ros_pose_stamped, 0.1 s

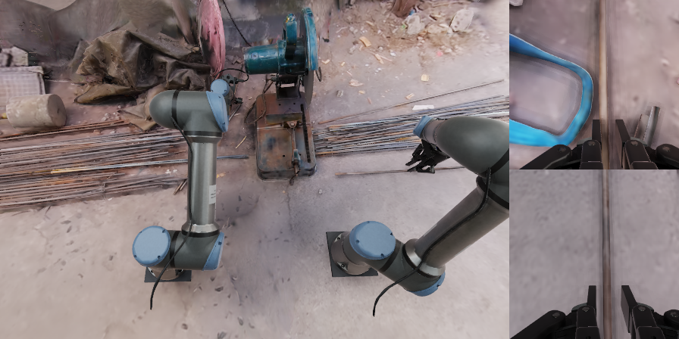R 349 -645 126, 0 40 -92, 100 -1 0, 24. L 803 120 26, 49 -10 -86, -20 -98 0, 15. Camera -196 35 1200, 46 -2 -89, -3 -100 1
right_pose: {position: {x: 0.3491, y: -0.6453, z: 0.1265}, orientation: {x: -0.694, y: -0.690, z: -0.144, w: 0.145}}
right_gripper: {position: 0.0238}
left_pose: {position: {x: 0.8028, y: 0.1202, z: 0.0259}, orientation: {x: 0.961, y: -0.097, z: 0.258, w: 0.028}}
left_gripper: {position: 0.0153}

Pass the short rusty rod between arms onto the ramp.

right_pose: {position: {x: 0.3493, y: -0.6454, z: 0.1263}, orientation: {x: -0.694, y: -0.690, z: -0.144, w: 0.146}}
right_gripper: {position: 0.0245}
left_pose: {position: {x: 0.8074, y: 0.1175, z: 0.0258}, orientation: {x: 0.961, y: -0.097, z: 0.258, w: 0.028}}
left_gripper: {position: 0.0149}
